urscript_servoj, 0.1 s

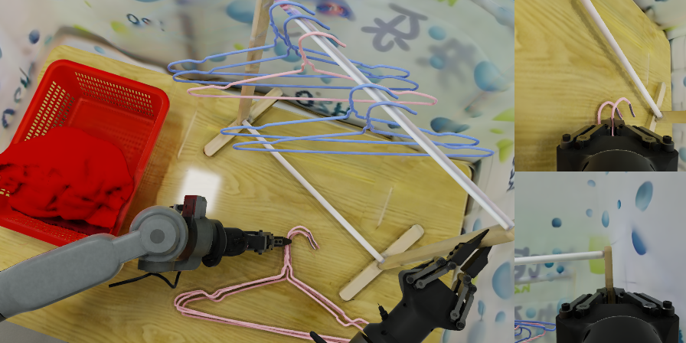R joints 93 -72 -152 129 11 -1 36, 472 -352 391, 91 -38 17, -38 -92 -5, 10. L joints 43 -69 22 -87 -102 25 -29, 426 -131 34, 33 -70 -63, 10 -64 76, 5. Camera 309 -111 967, 24 9 -97, 35 -94 0
servoj([1.6153, -1.2513, -2.6442, 2.2559, 0.1942, -0.0210, 0.6351]) # right
rq_move(226) # right
servoj([0.7549, -1.1960, 0.3820, -1.5200, -1.7850, 0.4405, -0.4986]) # left
rq_move(242) # left

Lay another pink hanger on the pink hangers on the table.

rq_move(255) # right
servoj([0.7546, -1.1959, 0.3830, -1.5200, -1.7851, 0.4405, -0.4986]) # left
rq_move(255) # left
